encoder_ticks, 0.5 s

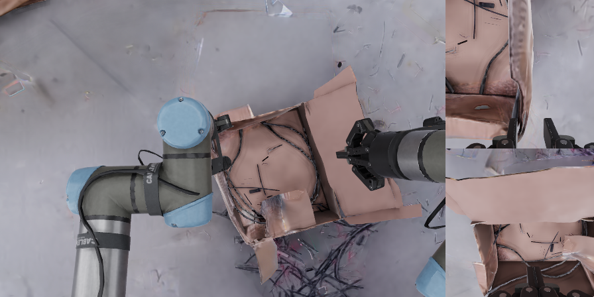R joints -53 -78 -117 -54 104 -228, 421 -146 274, 12 38 -92, -99 6 -11, 0. L joints -104 -106 -92 -71 92 163, 542 118 179, -1 6 -100, -4 100 6, 29. Camera 464 15 1062, 4 8 -100, -27 -96 -8
1450,1159,719,1435,3226,-545,0,861,838,997,1239,3099,3905,29

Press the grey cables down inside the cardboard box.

1450,1159,719,1435,3226,-545,0,835,814,1033,1200,3142,3879,30
